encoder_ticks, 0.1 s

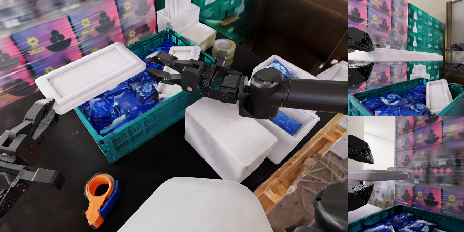R joints 120 -93 -109 -117 -171 -1 15, 573 -270 364, 86 50 1, 0 0 -100, 39. L joints -75 55 -83 -105 -12 0 5, 603 14 356, 63 -78 0, 0 0 -100, 19. Camera 105 -3 804, 48 -37 -79, -61 -79 0
3418,993,807,711,97,2039,2223,39,1189,2669,1103,858,1906,2049,2104,19

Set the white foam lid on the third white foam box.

3413,982,803,751,109,2119,2218,40,1160,2655,1104,1042,1914,1808,2117,11
